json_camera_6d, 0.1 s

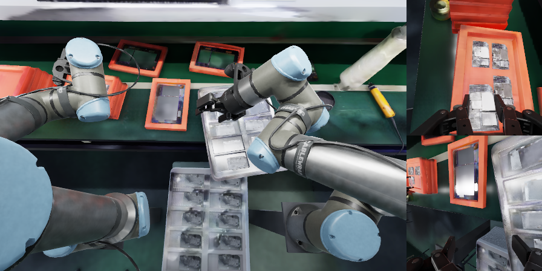R 15 -62 639, -57 28 77, 82 21 53, 88. L -422 -158 743, -45 12 89, 10 -98 19, 43. Camera 751, 0 -34 -94
{"right": {"position": [0.015, -0.062, 0.639], "rotation": [0.011, -0.939, 0.344, 0.821, 0.205, 0.534], "gripper": 0.088}, "left": {"position": [-0.422, -0.158, 0.743], "rotation": [-0.887, -0.176, -0.426, 0.104, -0.977, 0.187], "gripper": 0.043}}

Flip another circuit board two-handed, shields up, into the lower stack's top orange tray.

{"right": {"position": [0.015, -0.062, 0.639], "rotation": [0.011, -0.939, 0.344, 0.821, 0.205, 0.533], "gripper": 0.088}, "left": {"position": [-0.426, -0.158, 0.748], "rotation": [-0.834, -0.210, -0.509, 0.120, -0.971, 0.205], "gripper": 0.032}}
